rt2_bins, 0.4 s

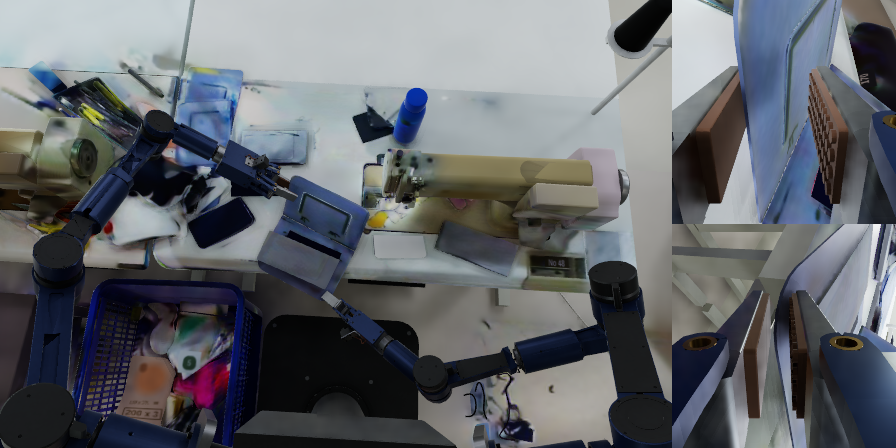R 270 38 6, 55 69 -46, 29 37 89, 8. L 512 144 92, -26 -85 -46, -87 1 48, 25. Camera 144 20 1174, 26 1 -97, 5 -100 0

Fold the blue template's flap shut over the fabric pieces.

0 128 128 128 128 128 128 245 119 133 132 121 103 108 193
